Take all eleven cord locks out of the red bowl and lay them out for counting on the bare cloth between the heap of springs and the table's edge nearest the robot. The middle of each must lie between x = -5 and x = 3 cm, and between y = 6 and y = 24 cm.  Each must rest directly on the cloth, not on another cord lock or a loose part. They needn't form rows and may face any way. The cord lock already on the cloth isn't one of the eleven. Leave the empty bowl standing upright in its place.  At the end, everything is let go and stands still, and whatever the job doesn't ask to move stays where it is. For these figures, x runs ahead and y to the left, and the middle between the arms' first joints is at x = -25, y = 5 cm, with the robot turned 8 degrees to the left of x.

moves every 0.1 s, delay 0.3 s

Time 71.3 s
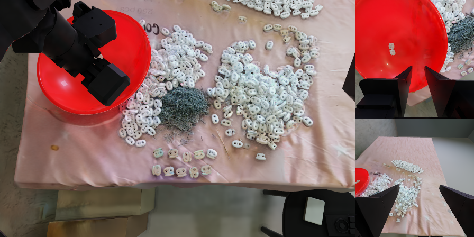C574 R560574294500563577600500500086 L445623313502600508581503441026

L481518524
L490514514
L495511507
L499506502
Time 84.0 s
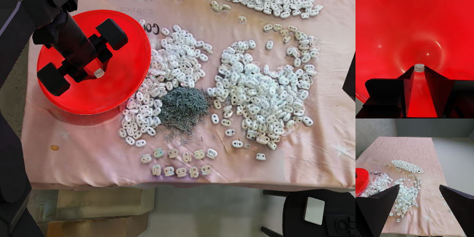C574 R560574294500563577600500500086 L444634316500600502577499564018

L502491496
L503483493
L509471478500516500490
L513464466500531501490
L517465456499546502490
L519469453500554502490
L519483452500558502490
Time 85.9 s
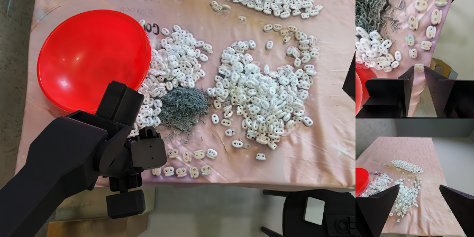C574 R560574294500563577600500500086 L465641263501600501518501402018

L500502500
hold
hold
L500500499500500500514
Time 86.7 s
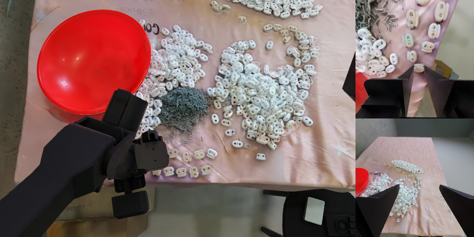C574 R560574294500563577600500500086 L465643263501600501518501402030

L506462502500486499500
L509463503501482499500
L510469503500483499500
L508479502500489500500
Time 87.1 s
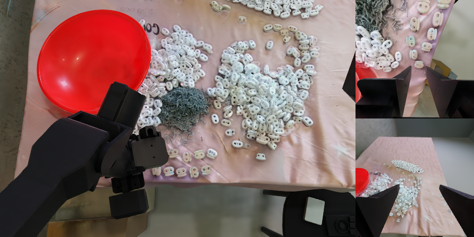C574 R560574294500563577600500500086 L466632263501600501530501404030

L505485501500494500500
L503494500
L501497501
hold
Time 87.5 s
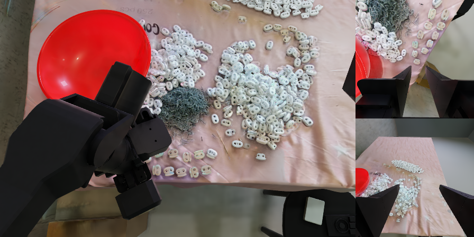C574 R560574294500563577600500500086 L469624264501600501542500409030

hold
hold
hold
hold
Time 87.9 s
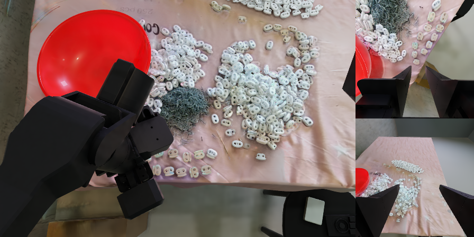C574 R560574294500563577600500500086 L469624264501600501543500410030

hold
hold
hold
hold
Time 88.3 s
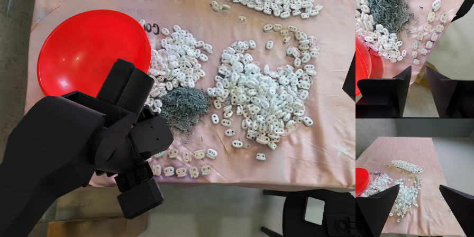C574 R560574294500563577600500500086 L469624264501600501543500410030

hold
hold
hold
hold
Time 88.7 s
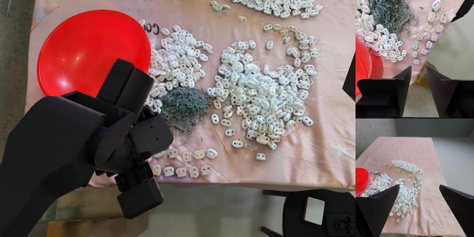C574 R560574294500563577600500500086 L469624264501600501543501410030

done
